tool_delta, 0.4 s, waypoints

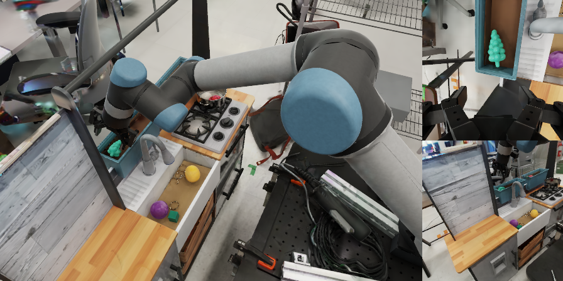R -296 711 599, -39 92 8, 85 39 -35, 72. Camera 975, 0 77 64, 100 0 0

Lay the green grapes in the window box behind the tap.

R544571437500509487513
